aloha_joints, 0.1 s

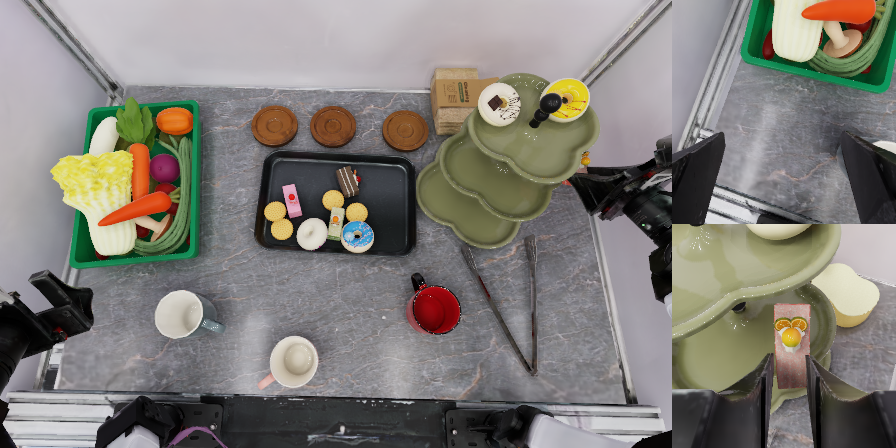R joints -31 91 61 5 -53 -21, 430 -413 212, 88 41 -24, 42 -91 0, 25. L joints 40 42 52 -49 15 13, 195 420 222, 73 28 -62, 35 -94 0, 92. Camera 150 2 766, 31 0 -95, 2 -100 0
[0.705, 0.741, 0.900, -0.858, 0.265, 0.221, 1.00, -0.549, 1.593, 1.070, 0.094, -0.922, -0.358, 0.27]

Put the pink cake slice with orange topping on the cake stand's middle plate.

[0.705, 0.741, 0.900, -0.858, 0.265, 0.221, 0.99, -0.517, 1.723, 1.148, 0.070, -1.011, -0.437, 0.13]
